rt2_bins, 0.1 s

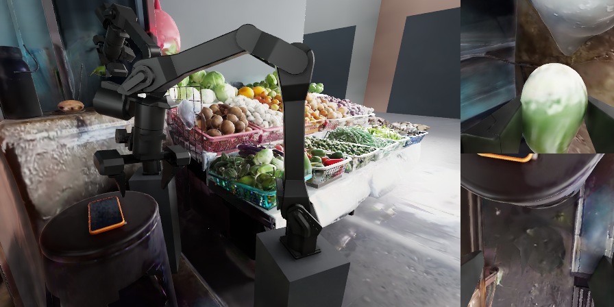R -191 -21 115, -12 18 -98, 99 -10 -14, 86. L -24 545 385, -6 72 -69, -2 -69 -72, 35. Camera -388 -464 343, 70 64 -32, 67 -74 -1

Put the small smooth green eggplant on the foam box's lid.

0 128 128 128 128 128 128 0 110 132 120 122 132 133 167
